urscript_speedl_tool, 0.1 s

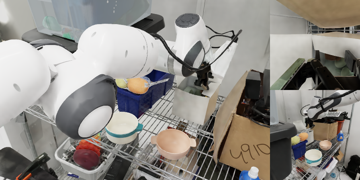R 286 505 820, 40 83 38, -44 54 -72, 50. Camera 672, 0 55 83, 100 0 0

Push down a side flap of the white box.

speedl(in_tool([0.003, -0.031, -0.134, 0.00, -0.03, -0.01]), a=5)
rq_move(111)
